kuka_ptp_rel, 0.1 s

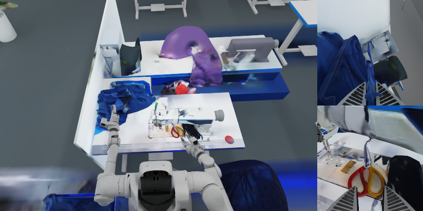R joints -100 -22 14 -144 17 -37 14, 400 -213 92, 78 29 -56, 36 -93 1, 41. L joints 57 16 2 -92 -79 -7 7, 684 342 128, 98 11 -16, 19 -44 88, 12. Camera -149 -23 1415, 54 0 -84, -4 -100 -2

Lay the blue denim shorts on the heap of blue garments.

R: PTP_REL {A1 0.56, A2 -0.32, A3 -0.31, A4 0.49, A5 0.02, A6 -0.17, A7 0.07}
R: GRIP(41.9)
L: PTP_REL {A1 -0.02, A2 -0.35, A3 0.00, A4 0.14, A5 -0.13, A6 -0.13, A7 0.03}
L: GRIP(0.0)
